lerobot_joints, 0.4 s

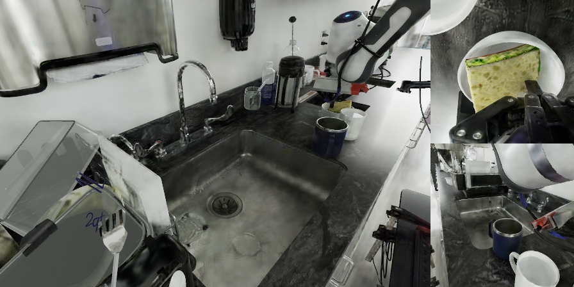R joints -25 22 -15 -120 -29 155 68, 475 -441 61, 2 -39 -92, 99 11 -2, 2. Camera 310 518 441, 53 -66 -53, -80 -60 -4
{"j1.pos": -25.4, "j2.pos": 22.0, "j3.pos": -15.3, "j4.pos": -119.8, "j5.pos": -29.0, "j6.pos": 154.7, "j7.pos": 67.9, "grip.pos": 3}

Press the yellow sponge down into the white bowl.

{"j1.pos": -24.9, "j2.pos": 18.8, "j3.pos": -15.6, "j4.pos": -120.6, "j5.pos": -29.3, "j6.pos": 153.6, "j7.pos": 68.1, "grip.pos": 4}
